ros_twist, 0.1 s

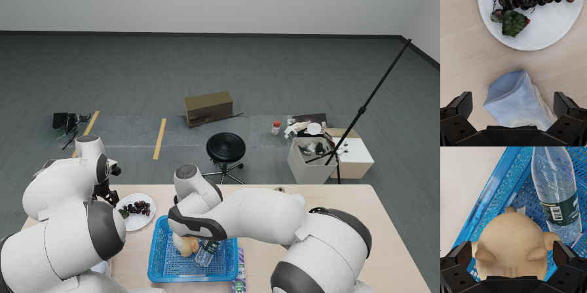R 352 125 193, -1 0 -100, -79 -61 1, 85. L 376 502 214, -24 6 -97, -26 -97 0, 85. Camera -74 1 1110, 68 4 -73, 8 -100 2

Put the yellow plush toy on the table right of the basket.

right_twist: {linear: {x: 0.002, y: -0.002, z: 0.012}, angular: {x: 0.03, y: 0.00, z: 0.01}}
right_gripper: {position: 0.081}
left_twist: {linear: {x: 0.000, y: 0.000, z: 0.000}, angular: {x: 0.00, y: 0.00, z: 0.00}}
left_gripper: {position: 0.085}
